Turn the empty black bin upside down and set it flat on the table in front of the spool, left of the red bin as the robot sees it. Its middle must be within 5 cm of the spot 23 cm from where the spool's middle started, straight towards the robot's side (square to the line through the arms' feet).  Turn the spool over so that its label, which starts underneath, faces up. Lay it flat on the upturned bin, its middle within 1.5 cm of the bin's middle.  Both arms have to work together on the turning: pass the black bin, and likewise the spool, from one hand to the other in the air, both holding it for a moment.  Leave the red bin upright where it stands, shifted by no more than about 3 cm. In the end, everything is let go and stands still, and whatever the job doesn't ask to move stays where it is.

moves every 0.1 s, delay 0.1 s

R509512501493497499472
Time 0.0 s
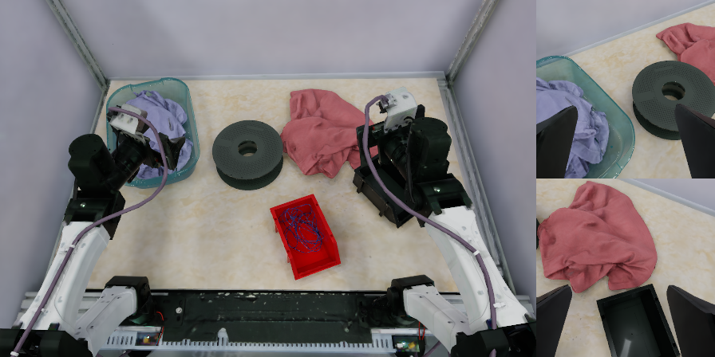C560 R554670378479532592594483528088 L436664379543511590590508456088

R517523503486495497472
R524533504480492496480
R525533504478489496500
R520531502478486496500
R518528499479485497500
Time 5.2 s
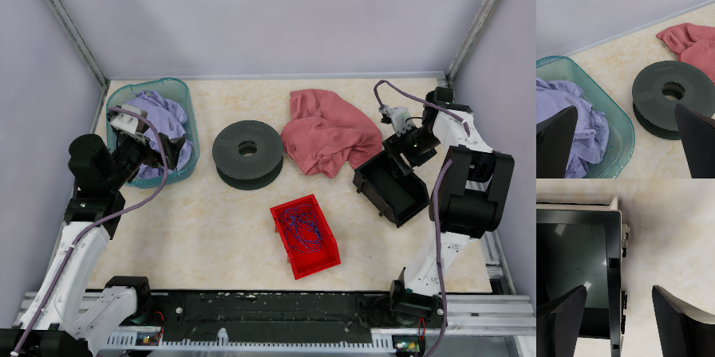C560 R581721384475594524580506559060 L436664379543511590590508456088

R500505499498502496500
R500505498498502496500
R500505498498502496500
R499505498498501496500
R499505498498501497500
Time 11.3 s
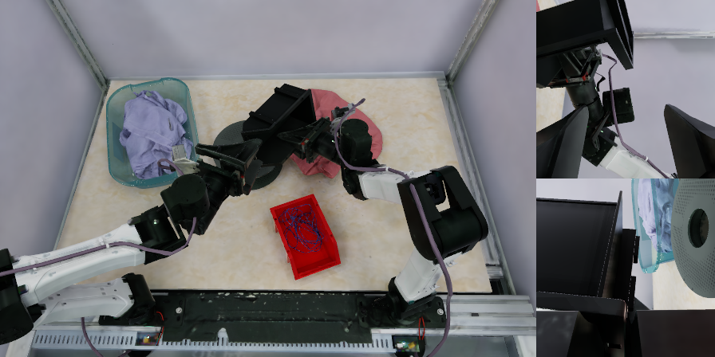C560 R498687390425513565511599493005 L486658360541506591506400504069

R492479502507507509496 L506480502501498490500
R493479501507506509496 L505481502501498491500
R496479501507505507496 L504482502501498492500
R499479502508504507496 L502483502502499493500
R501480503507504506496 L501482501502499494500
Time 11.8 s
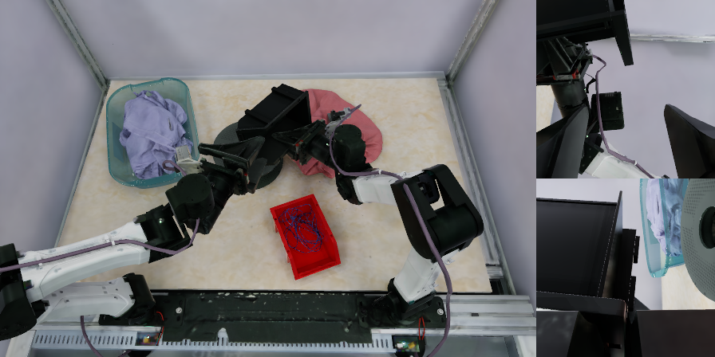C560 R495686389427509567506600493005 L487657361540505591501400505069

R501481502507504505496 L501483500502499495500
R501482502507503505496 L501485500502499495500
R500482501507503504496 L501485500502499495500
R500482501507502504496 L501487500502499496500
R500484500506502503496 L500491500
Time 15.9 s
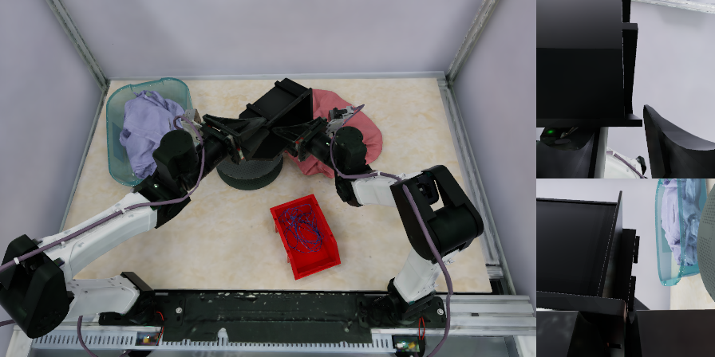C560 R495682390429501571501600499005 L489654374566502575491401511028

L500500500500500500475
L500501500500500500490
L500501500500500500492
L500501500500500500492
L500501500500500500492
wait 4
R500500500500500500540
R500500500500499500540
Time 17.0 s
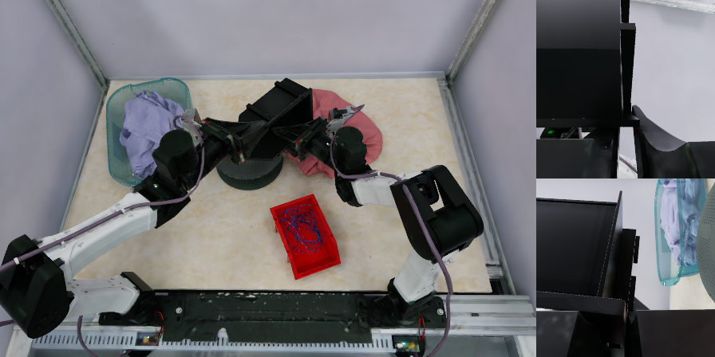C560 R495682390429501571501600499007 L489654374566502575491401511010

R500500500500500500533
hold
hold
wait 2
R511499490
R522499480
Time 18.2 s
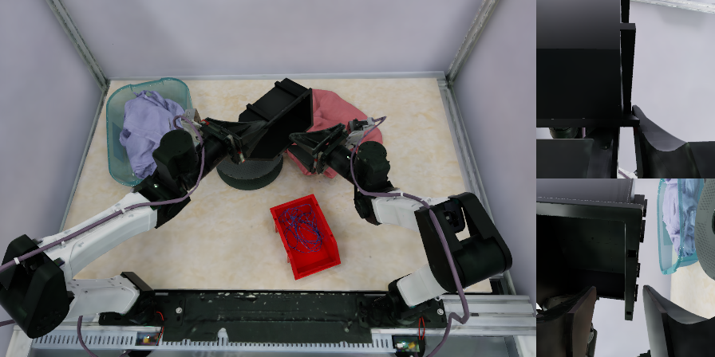C560 R507679379431499572500600501043 L489654374566502575491401511010

R534496488505489490500 L496513484505499515492
R527495503508485485540 L494519477508499522492
R518494512510482482540 L492519471510499527492
R510490517512480481533 L493520470511499529492
R509494519511479480507 L492525471511498531492
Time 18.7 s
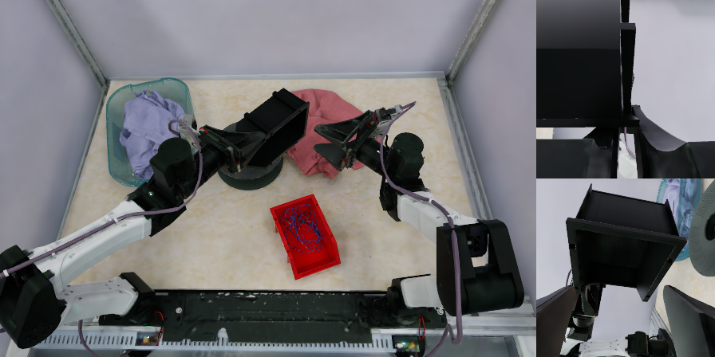C560 R520671379425498566509599514082 L488658368566507575506400504010

R511501520510480480500 L491530473510497532492
R512503519509481480500 L489533474510496533492
R508508511505485485500 L488533475510496533492
R504513502500490490500 L486532475510496534492
R501518496496493495500 L485531476510495534492
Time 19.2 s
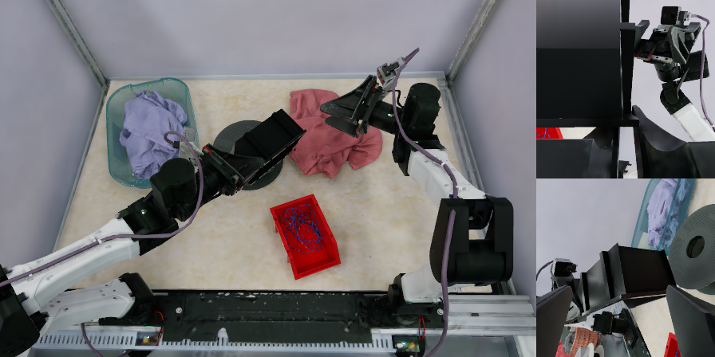C560 R524664388415504552525590535087 L487665357562516576535407491010

R501517497495496497500 L484531477511495534492
R502513499496497498500 L482532477511495534492
R502511501496498499500 L480533478511494535492
R502509501497498499500 L479531479511494535492
R502505502 L478530480512494535492
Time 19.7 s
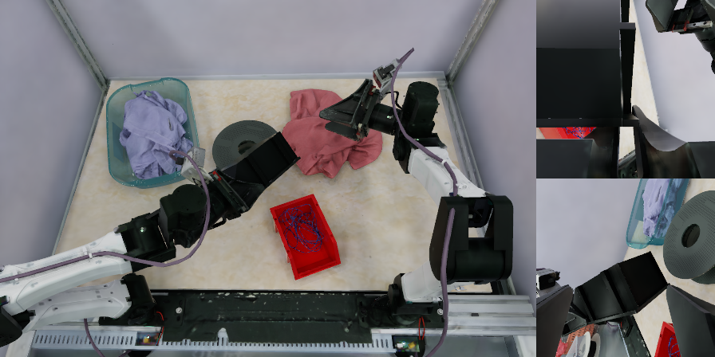C560 R524668387413508548527590533087 L487673346556525579562424480010

L476530480512493535492
R500497501 L475530481513493535492
R500497500 L474530481513493535492
L474532483513492536492
L473537483514492537492
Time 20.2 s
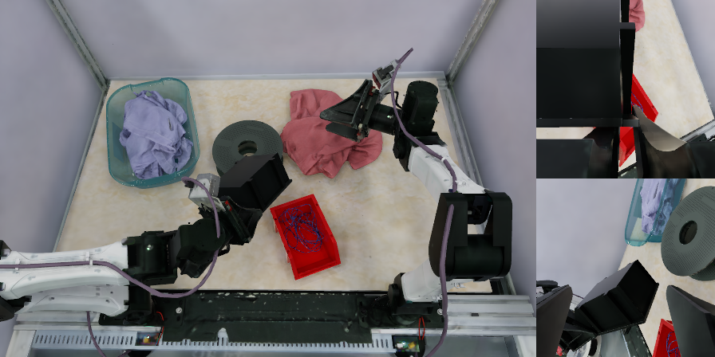C560 R524669387412509547527591533087 L485680336548530582581448472010

L472537483514492537492
L472538486514492534492
L472539489514492530492
L474530495514492524492
L476530500512493517492
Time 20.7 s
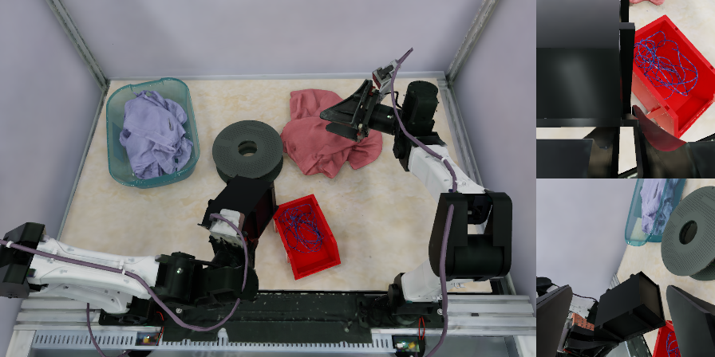C560 R524669387412509547527591533087 L483696327535536586593482469010

L477535502509495515491
L477541502507497515492
L481536499504500515491
L485535496501503515491
L488528497501503511492
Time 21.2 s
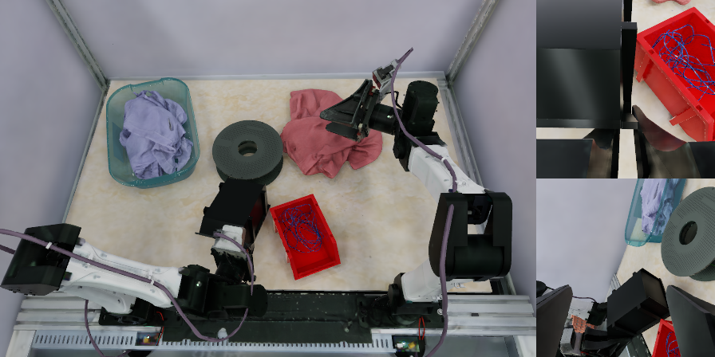C560 R524669387412509547527590533087 L480707328527531591596491475010

L492519499503501507492
L492515500504501507492
L493512501504501507492
L492510501504501507492
L491509502504500508492
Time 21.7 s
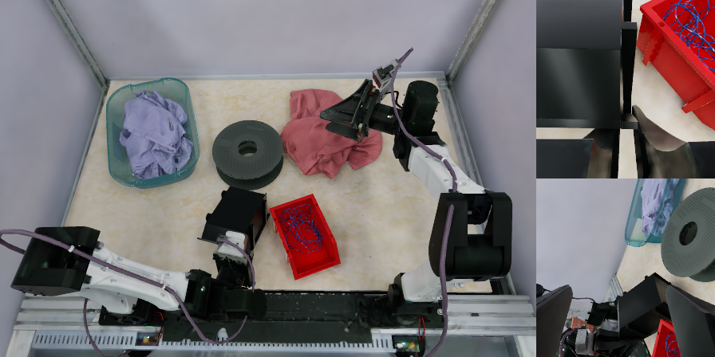C560 R524669387412509547527590533087 L480715327528534590596491474010

L491509502505500508492
L490511502504500508492
L489510501504500508492
L489509500502500508492
L489508499502501508492
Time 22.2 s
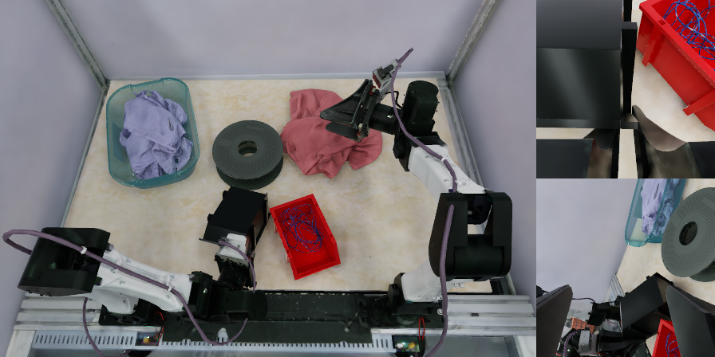C560 R524669387412509547527590533087 L480716328528531591596491474010

L488507499501501508492
L488507499501501509492
L488507499501501509492
L489507500501501509492
L489507500501501508492
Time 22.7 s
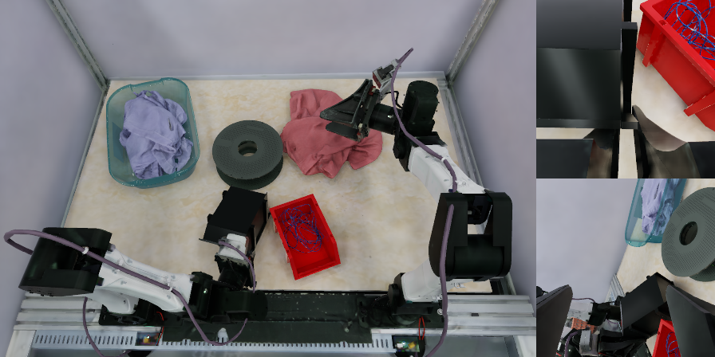C560 R524669387412509547527591533087 L480717328527531591596492474010

L490506500501501507492
L493504499501500506492
L497501499500500503492
hold
L502499500
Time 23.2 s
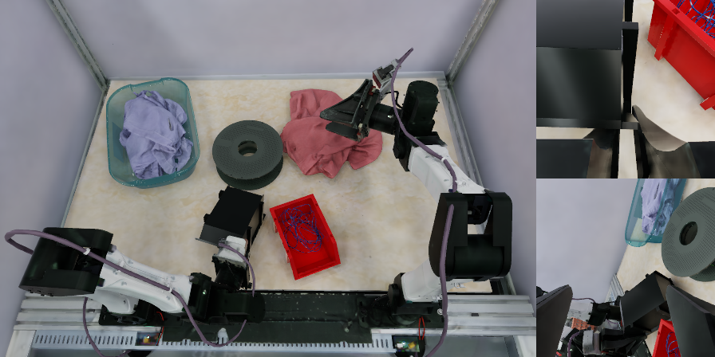C560 R524669387412509547527591533087 L477718328526531591596498473010

L502499500
L502499500
L502499500
L503499500
L502499500
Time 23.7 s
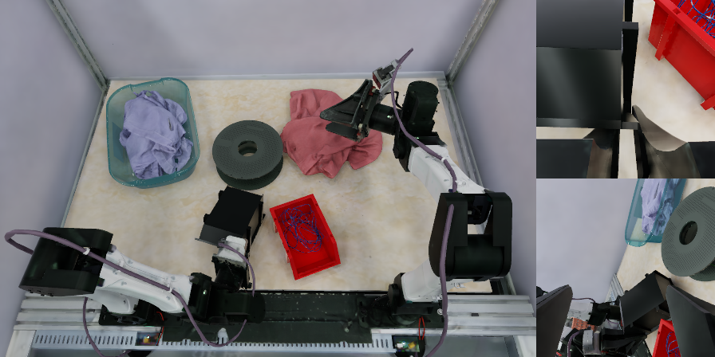C560 R524669387412509547527591533087 L477718328526531591596498473010

L502499500
hold
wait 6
L500512492
L498524485
L495535479500500500530
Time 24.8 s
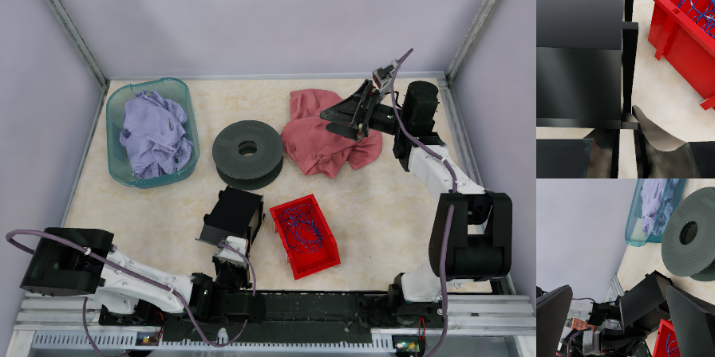C560 R524669387412509547527591533087 L477719327525530592597499474010

L492542475498501500530
L487530468490501501526
L487501467488498498500
L488476467483498499500
L482462472483497502500
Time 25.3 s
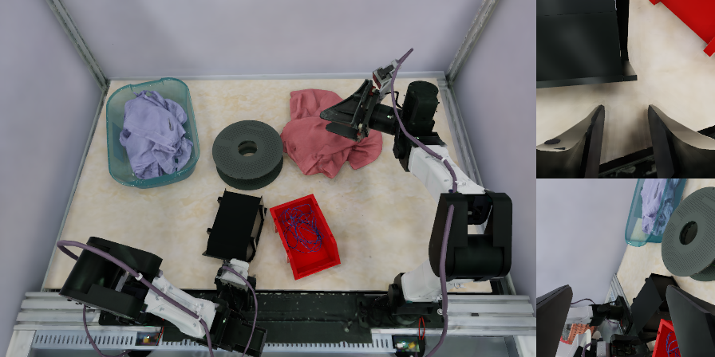C560 R524669387412509547527591533087 L477730315528539588595500470039

L482443492485497504500
L485433507488499506500
L488445526493502508540
L490461540496505511540
L492477545499509513539
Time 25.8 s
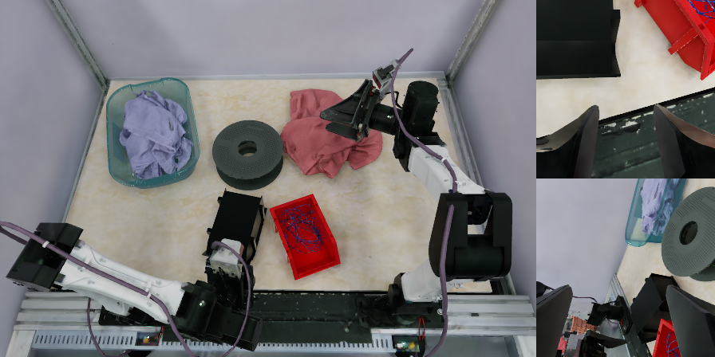C560 R524669387412509547527591533087 L476709313527558577596490474063

L498487532500510511512
L506489531500512507507
L510491534500513506500
L511490545499512504500
L511489536501510502500
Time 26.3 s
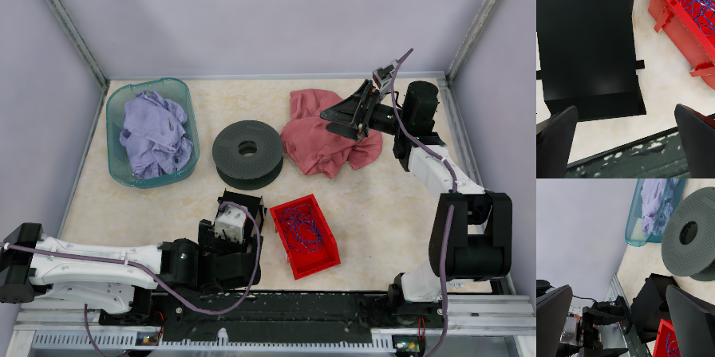C560 R524669387412509547527591533087 L474705327524566571595500468088

L515488535501512500500
L518486537501513499500
L519484547500512499500
L518484541501509498500
L520486539501511498500
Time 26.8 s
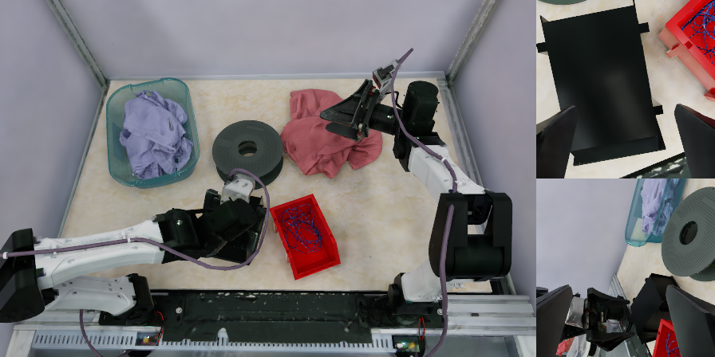C560 R524669387412509547527591533087 L475705341526572565592503460088

L519487541501511498500
L518487550501510499500
L516487543502508498500
L517489541502510498500
L516490543502510498500
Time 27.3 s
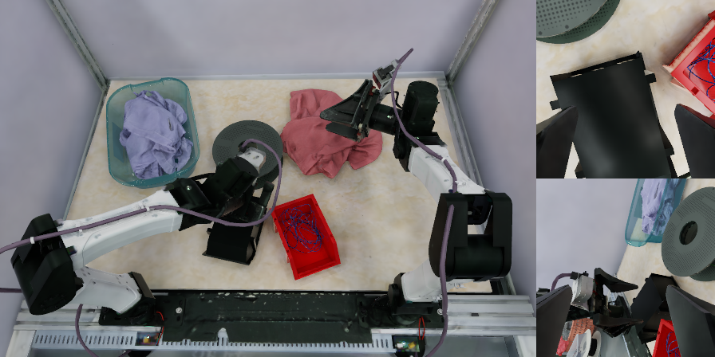C560 R524669387412509547527591533087 L478704354529577557587503451088

L516491552502510499500
L513491544503508498500
L513492543503508499500
L512493543502509499500
L513494550501509500500
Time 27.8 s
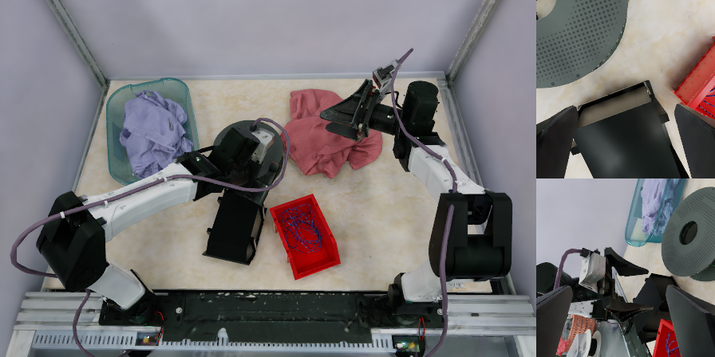C560 R524669387412509547527591533087 L482705368533580550582501443088

L508496542501507501500
L505498534501507501500
L504497527501506501500
L504496528501505501500
L502497527502504501500
